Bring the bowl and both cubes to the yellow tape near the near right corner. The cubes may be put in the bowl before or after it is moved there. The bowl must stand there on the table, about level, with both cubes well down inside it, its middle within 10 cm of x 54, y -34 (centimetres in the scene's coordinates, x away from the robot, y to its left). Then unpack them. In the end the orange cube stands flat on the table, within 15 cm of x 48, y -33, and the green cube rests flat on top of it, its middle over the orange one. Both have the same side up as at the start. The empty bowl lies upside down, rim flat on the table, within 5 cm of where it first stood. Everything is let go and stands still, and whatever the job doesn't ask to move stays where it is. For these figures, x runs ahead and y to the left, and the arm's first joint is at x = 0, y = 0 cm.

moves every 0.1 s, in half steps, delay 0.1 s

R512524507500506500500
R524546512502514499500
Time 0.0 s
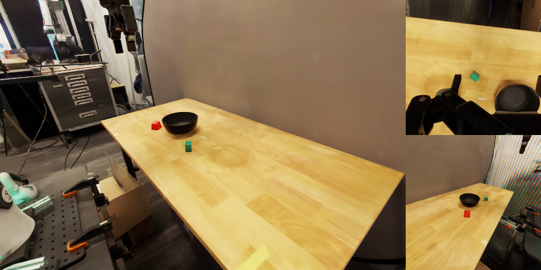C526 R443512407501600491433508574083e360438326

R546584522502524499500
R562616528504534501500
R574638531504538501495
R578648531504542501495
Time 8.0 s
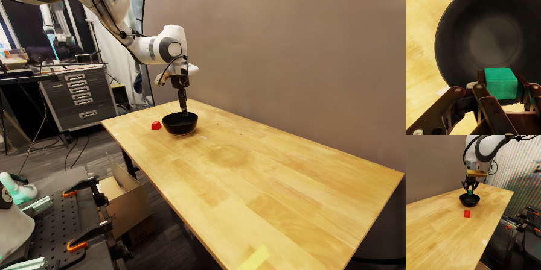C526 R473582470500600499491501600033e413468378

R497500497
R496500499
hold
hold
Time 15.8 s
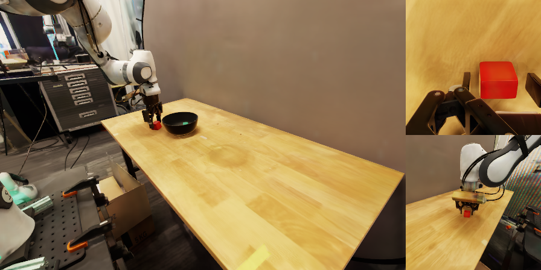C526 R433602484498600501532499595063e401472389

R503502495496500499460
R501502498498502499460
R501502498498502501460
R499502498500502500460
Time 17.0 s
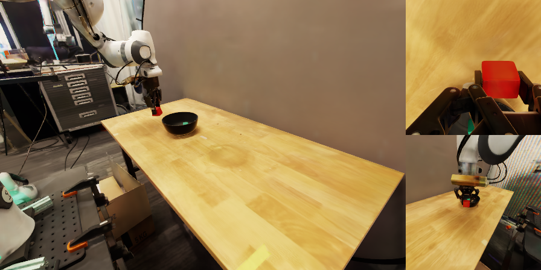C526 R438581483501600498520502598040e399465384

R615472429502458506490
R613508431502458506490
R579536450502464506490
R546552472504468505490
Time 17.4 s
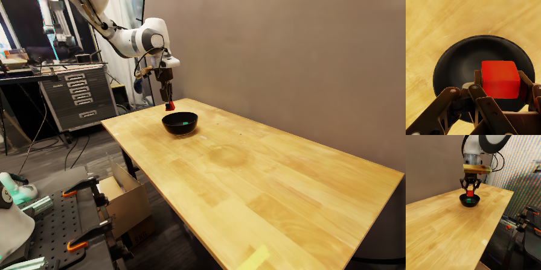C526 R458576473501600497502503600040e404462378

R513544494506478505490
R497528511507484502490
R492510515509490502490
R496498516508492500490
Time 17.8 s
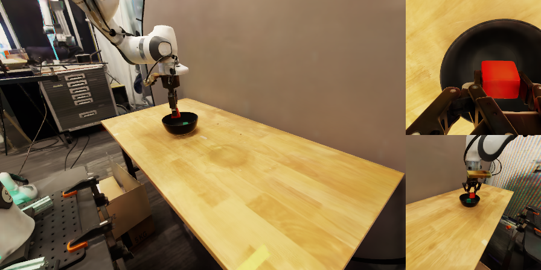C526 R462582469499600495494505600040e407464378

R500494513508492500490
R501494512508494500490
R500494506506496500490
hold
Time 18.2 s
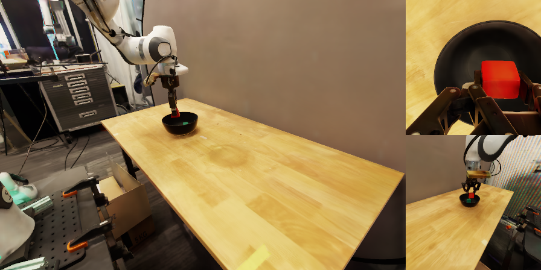C526 R462582471500600498491502600040e408465378

hold
R496500495
R494500495
R494500495
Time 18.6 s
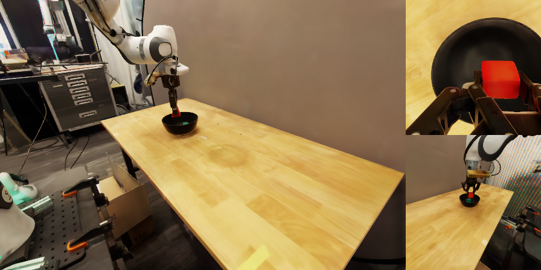C526 R462582471499600499490501600040e408465378

R496498495
R499496496
R499496496
R499496496
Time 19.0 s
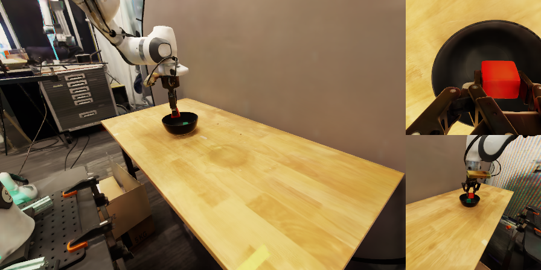C526 R461582471499600499490501600040e408464378

R499496498
hold
hold
hold
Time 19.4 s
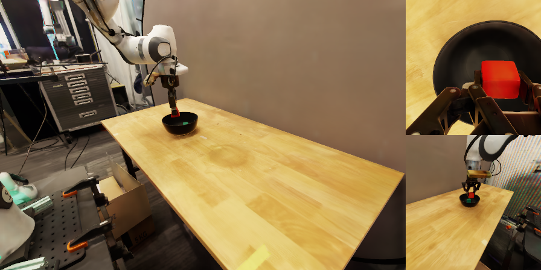C526 R461581471499600499490501600040e408464378

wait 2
R502534501
R502566501
R505586503
R506596507
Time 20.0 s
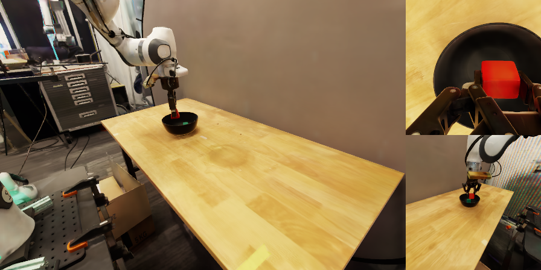C526 R461584470499600499490501600040e408465378

R509586510
R510572512
R510552514
R510540514
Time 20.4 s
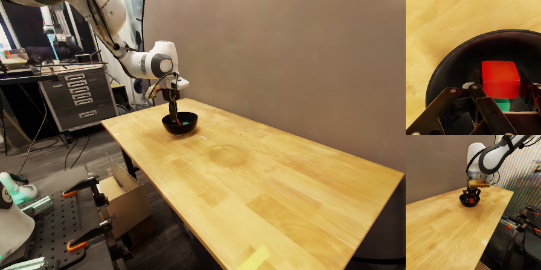C526 R460596469498600499490501600040e411469381

R511530516
R511526516
R511522516
R511518516
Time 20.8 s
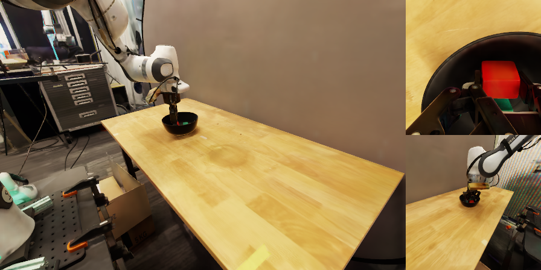C526 R460599469498600499490500600040e412470382

R511516516
R511516516
R510514514
R508512512
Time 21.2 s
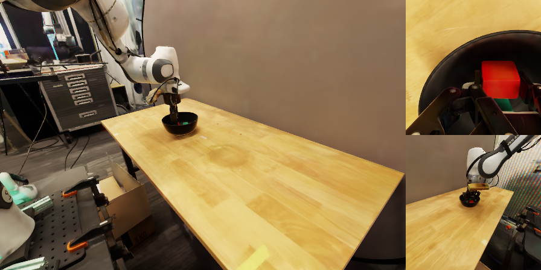C526 R461600470499600499490501600040e412471382

R505506509500500500525
R503502503500500500525
R500500500500500500525
R497500497500500500519
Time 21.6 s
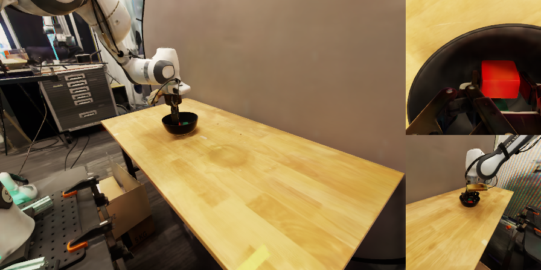C526 R462601471499600499490501600050e412473384

R497466497500500500511
R497434497
R498386509494500500500
R495346518485500500500
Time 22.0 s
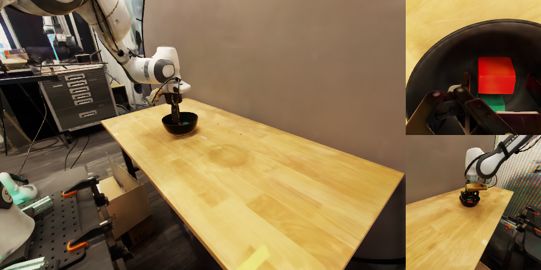C526 R463598473500600500490500600065e412473384

R497366553475500501487
R495406556477500500487
R500454573475500499490
R506496571477500500500
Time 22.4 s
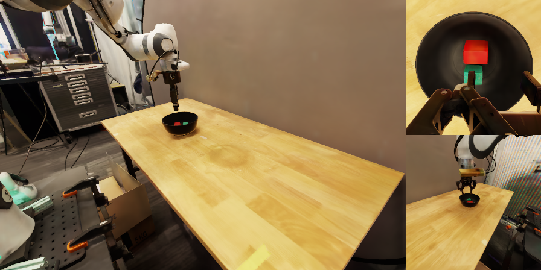C526 R462578480501600492490508599053e408473385

R514530575475500501493
R520540569480502502493
R519544557482502501494
R520526546489502499500
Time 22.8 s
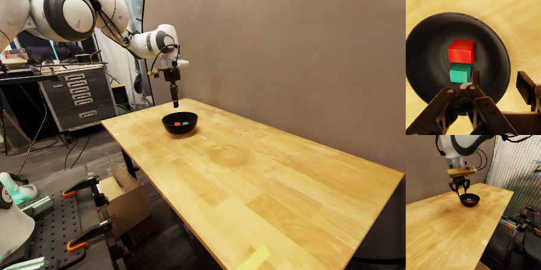C526 R461582487501598478490522597045e408489396

R529492548
R535450550513500494500e502572514
R525436530510500497500e504524501
R509456508506500505500
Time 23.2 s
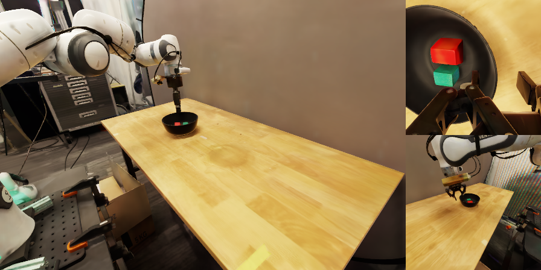C526 R464587493504597475491525596045e408509402

R497480497500498508500e509496495
R496498495500498508500e509494495
R501504496500498506500e508488493
R503502497e508482493
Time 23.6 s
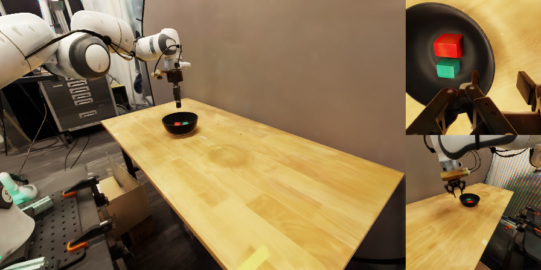C526 R464583493502597476491524597045e408512402

Re505474494
R498494501e503466495
R496494501e503458495
R498496501e504456493
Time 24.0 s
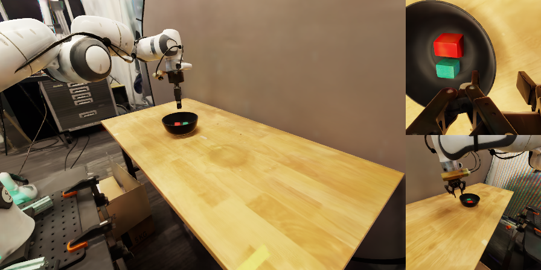C526 R464583493502597477490523597045e408515403

Re508454491
R503500495e510454491
R503500495e510454491
Re508454491
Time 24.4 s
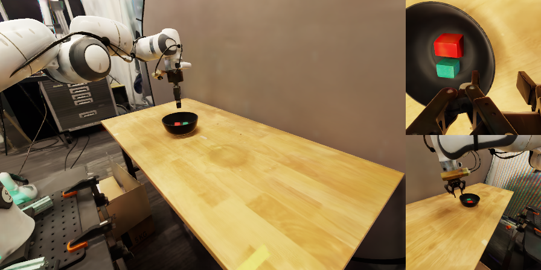C526 R464583493502597476490524597045e408515403

Re508454491
Re508454491
R500526494
R501550489
R502570485502502499489e496432493
R501574481502502499489e496432493
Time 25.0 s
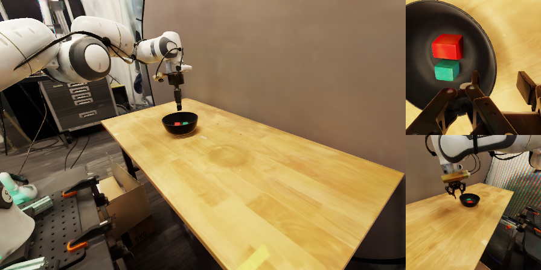C526 R465588493502597476490524597044e408514403

R495544483500502500491
R490514488
R491492496
R492482502
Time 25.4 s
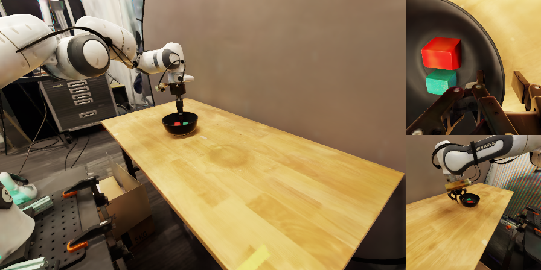C526 R465597490501597475490525596034e408511402

R493482504504500499466
R493486504503500497466
R493494498501502498468
R495504489498502499477
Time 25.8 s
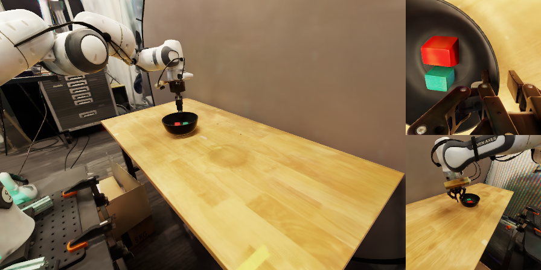C526 R465594492502598478490522597019e408508402

R496514487496502501486
R499516490498500501495
R500518492
R500518494
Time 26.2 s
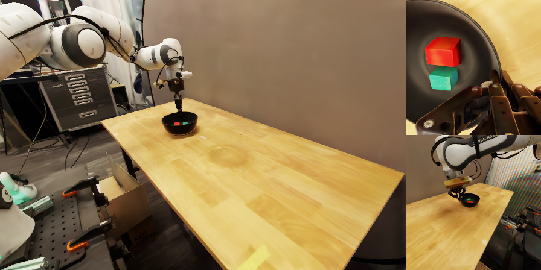C526 R464593491502597478490522597004e407505402

R502494491
R503470489
R513440467498498501497
R526410447498494501497
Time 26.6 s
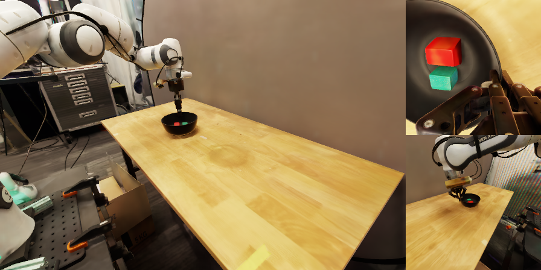C526 R464592490502597477490523597004e407501401

R545412404500486500497
R557426369501480502497
R562452336499476502497
R555484305493474506497
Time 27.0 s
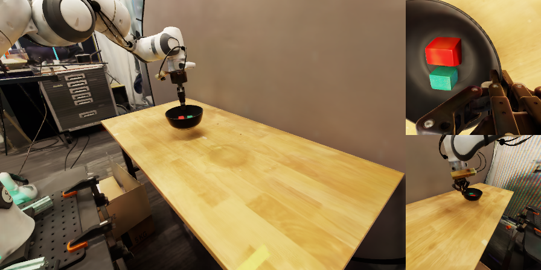C526 R472580482506598480486520597004e408487395

R543518283490474507497
R535540277488474508497
R535542284490474507497
R544524302493472504497
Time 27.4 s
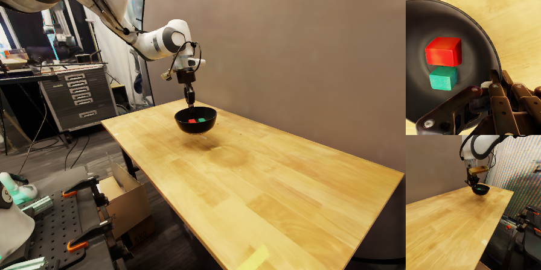C526 R483579456507598479474522594004e408469382

R559496324500472500497
R570474340502472499497
R576466346504474499497
R581466349503474497497
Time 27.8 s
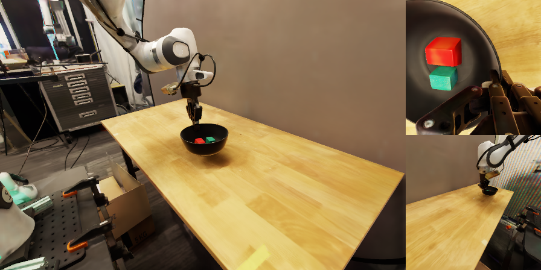C526 R489584427507597477462524589004e409460371

R586470352503474497497
R590472351503472497497
R594474352503472497497
R597474353503472495497
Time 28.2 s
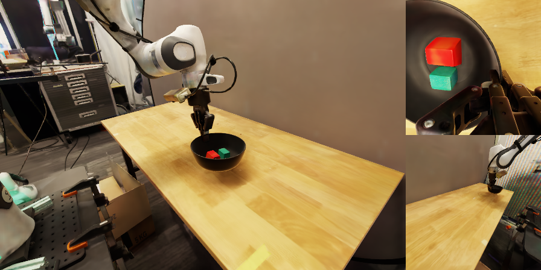C526 R497583403508597478451523584004e409454361

R600472352503474495497
R600472352503474495497
R599486367502476493497
R594502381502476493497
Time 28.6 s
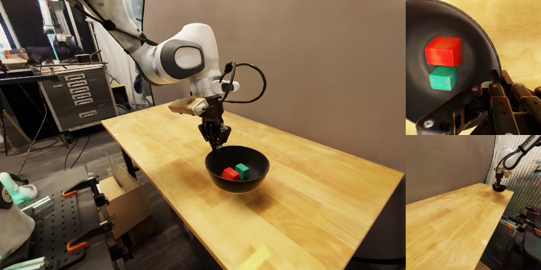C526 R506584379510598481441522578004e411452353

R581520414500482494497
R571536444500486494497
R566540470500492494497
R565540487498494494497
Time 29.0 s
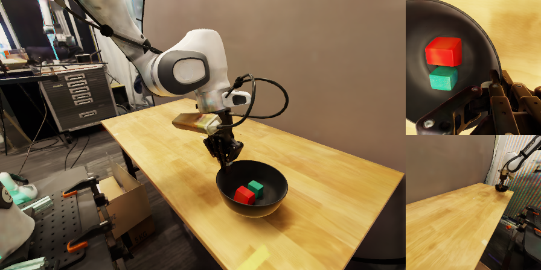C526 R510588365512598482436521573004e414452349

R565532494498496494497
R565522495498498494497
R565514494
R565518494
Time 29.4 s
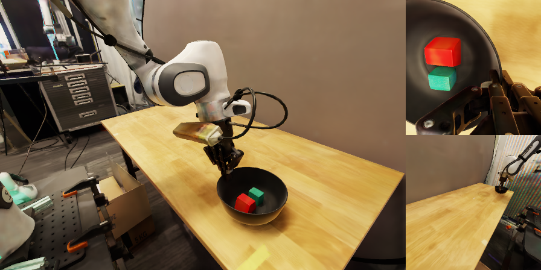C526 R511593364513598483435521573004e417454350

R563518494
R563518494
R562518492
R562518492
R562518492
R562518492
R562518492
R562518492
R539510497
R516502499
R516502499499498496525
R516502499499500496525
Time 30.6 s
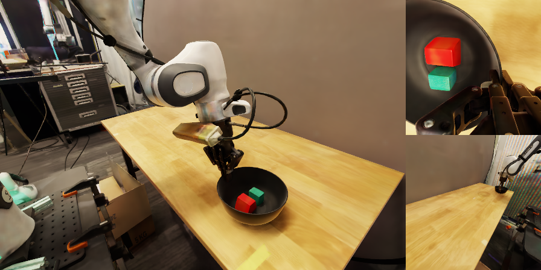C526 R510593364514598483434522572004e417454350

R522502498499500496523
R535492500498502494515
R546458499498502494507
R551428497498502494500
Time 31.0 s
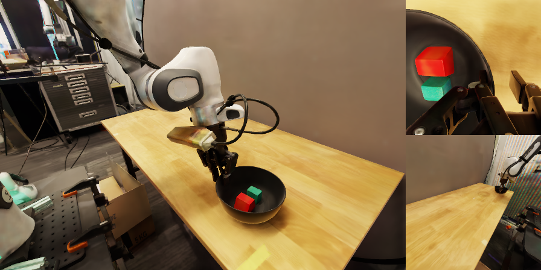C526 R506595364512598483433521572029e416453350

R559392474501502498500
R562368449505502503500
R572398412517500516517
R579440385526500526517
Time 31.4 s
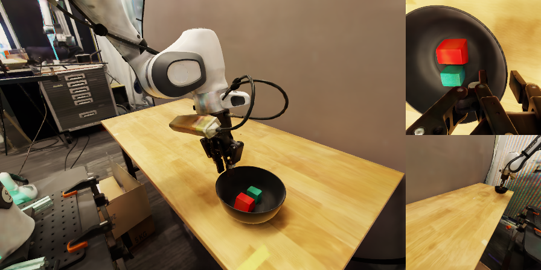C526 R510585361513598485434520573030e413451346

R572496404526500526534
R565540437523498520525
R555546482514496513517
R547538511509496508509
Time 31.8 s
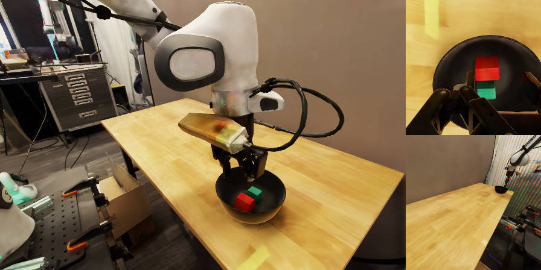C526 R515582344502600496434505575060e415450339

R546518522506496505500
R545500520507496502500
R545492512506498500500
R543490504
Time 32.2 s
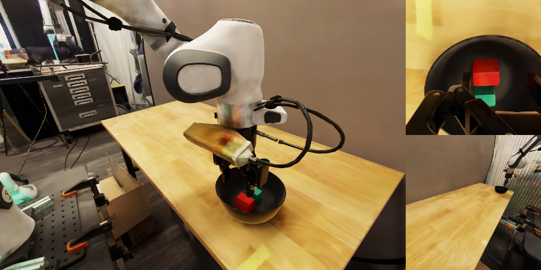C526 R515586346500600497433502574065e419453340

R542490502
R540488501
R537486504
R526486505
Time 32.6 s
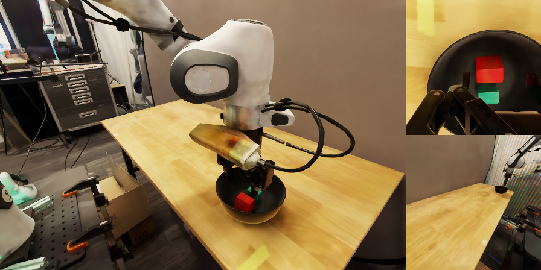C526 R518587346498600499433500574065e421455340

R514488506
R503494503
R498496501
R496500499
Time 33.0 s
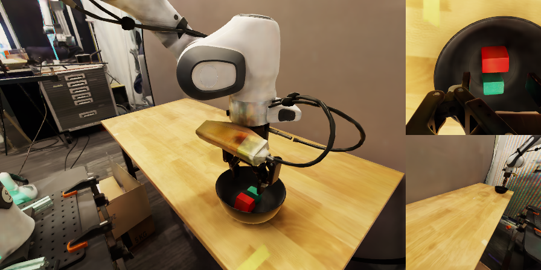C526 R521585347500600499433500574065e422456340

R496500499
R496500499
R496500499
R496500499
R496500499
R496500499
R496500499
R496498499
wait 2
R499496498
R500496500
R499528502499498498500
R497562505499494498500
